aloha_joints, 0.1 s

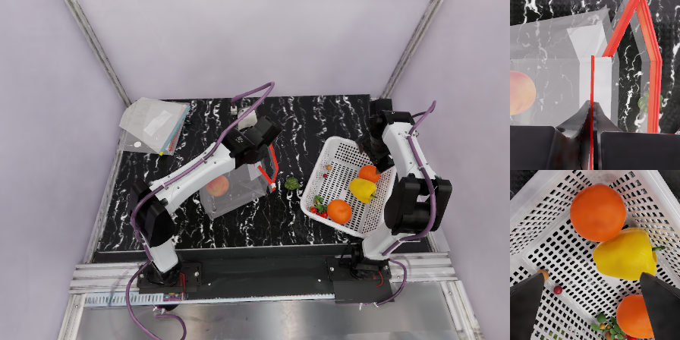R joints -6 94 83 -66 22 59, 324 -377 155, 17 -40 -90, -92 -39 0, 88. L joints -50 101 98 -55 -34 -52, 327 32 216, 71 2 -71, 16 -98 12, 1. Camera -176 37 954, 51 -2 -86, -3 -100 0
[-0.873, 1.754, 1.704, -0.965, -0.587, -0.904, 0.02, -0.108, 1.645, 1.457, -1.154, 0.390, 1.021, 1.00]

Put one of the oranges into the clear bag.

[-0.873, 1.754, 1.704, -0.964, -0.587, -0.904, 0.00, -0.124, 1.634, 1.421, -1.084, 0.490, 1.004, 0.99]
